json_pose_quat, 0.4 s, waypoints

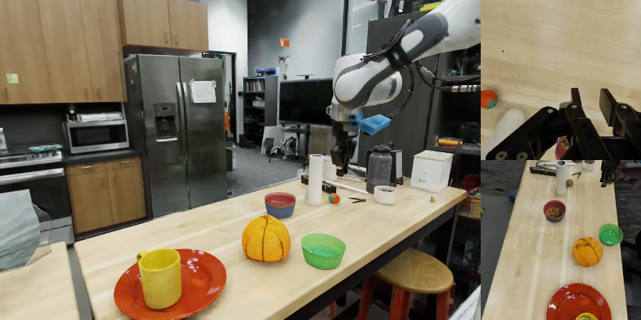R 445 -109 209, 5 -8 -100, -18 98 -9, 26. Camera -49 645 463, 78 -57 -24, -59 -81 -2
{"arm": {"position": [0.445, -0.109, 0.209], "rotation": [0.021, -0.092, 0.995, -0.044], "gripper": 0.026}}

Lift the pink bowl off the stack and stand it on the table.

{"arm": {"position": [0.585, -0.031, 0.141], "rotation": [0.012, -0.086, 0.992, -0.089], "gripper": 0.027}}
